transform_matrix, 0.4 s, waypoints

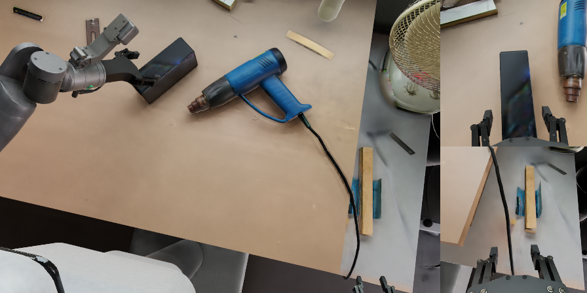R 98 -509 -7, 78 15 -60, 20 -98 2, 48. L 482 118 124, 53 -40 -75, -60 -80 0, 72. Camera 182 -166 857, 19 9 -98, 21 -98 -5
right matrix: 0.585 0.205 0.785 0.098 0.142 -0.979 0.149 -0.509 0.799 0.025 -0.601 -0.007; gripper: 0.048
left matrix: 0.599 -0.604 0.526 0.482 -0.455 -0.797 -0.398 0.118 0.659 -0.001 -0.752 0.124; gripper: 0.072

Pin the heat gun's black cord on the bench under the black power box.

right matrix: 0.499 0.144 0.855 0.078 0.149 -0.986 0.080 -0.507 0.854 0.087 -0.513 -0.112; gripper: 0.043
left matrix: 0.593 -0.611 0.525 0.501 -0.460 -0.792 -0.402 0.105 0.661 -0.003 -0.751 0.091
